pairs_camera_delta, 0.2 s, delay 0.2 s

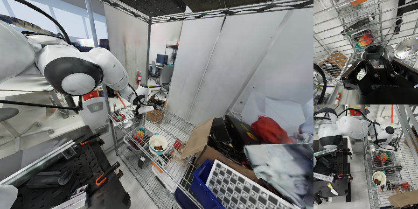R -174 110 863, -23 74 64, -81 22 -55, 48. Camera 576, 11 -86 -50

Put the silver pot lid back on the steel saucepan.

position x=-1 y=+0 z=-3 rotation rx=-0.4 ry=+0.0 rz=+0.0 grip=+15
